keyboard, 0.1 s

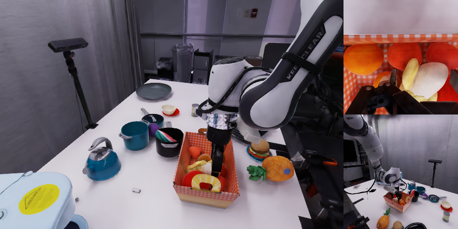R 143 455 429, 0 100 -5, -20 -5 -98, 76. Camera 525, 0 51 86, 100 0 0

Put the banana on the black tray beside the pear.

> f1
